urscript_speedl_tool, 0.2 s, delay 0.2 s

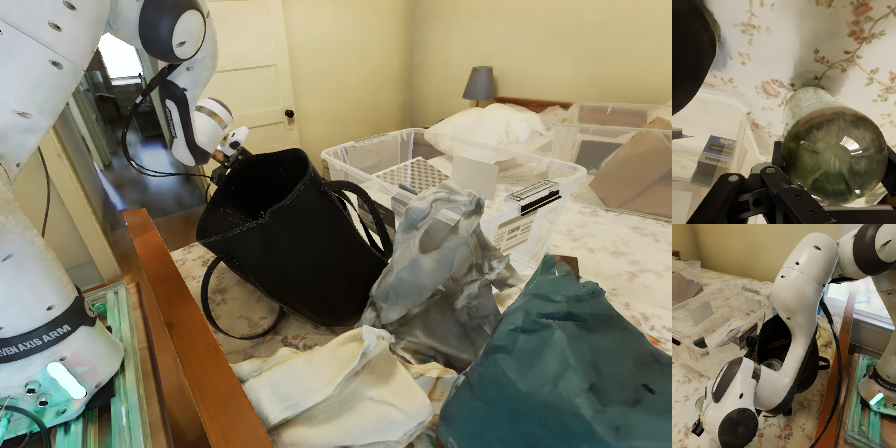R -206 415 987, 66 73 16, -46 23 86, 64. Camera 544, -2 49 87, 100 5 0

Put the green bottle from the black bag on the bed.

speedl(in_tool([0.074, 0.025, 0.088, -0.01, -0.04, 0.01]), a=5)
rq_move(185)
